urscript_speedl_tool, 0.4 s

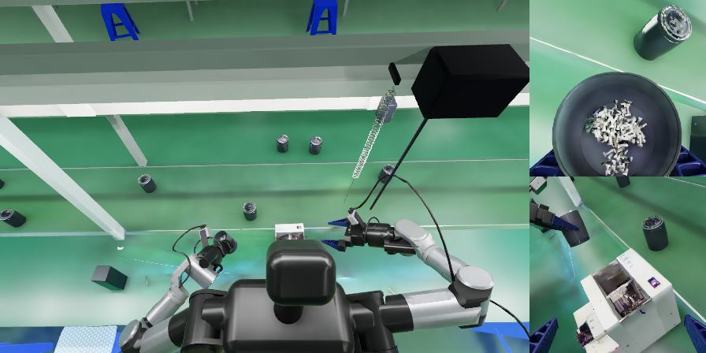R 220 1075 445, -88 38 28, 41 34 84, 102. L -202 1192 446, 16 73 66, 89 -40 23, 69. Camera 1345, -2 83 55, 100 3 0

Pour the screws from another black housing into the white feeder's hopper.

speedl(in_tool([0.000, 0.000, 0.000, 0.00, 0.00, 0.00]), a=5) # right
rq_move(2) # right
speedl(in_tool([-0.022, 0.249, -0.030, -0.70, -0.42, -0.12]), a=5) # left
rq_move(141) # left
